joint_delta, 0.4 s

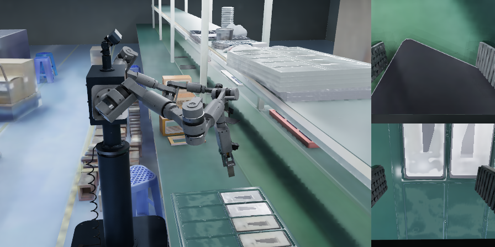R joints -50 30 68 -117 80 97 56, 437 -407 141, 19 0 -98, 0 -100 0, 79. L joints 31 74 -58 -37 -15 82 -89, 663 651 6, 24 57 -79, 92 -39 -1, 79. Camera 87 -1704 829, 13 93 -34, 99 -13 0

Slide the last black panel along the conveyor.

R500500500500500500500501 L467538513541507522459501
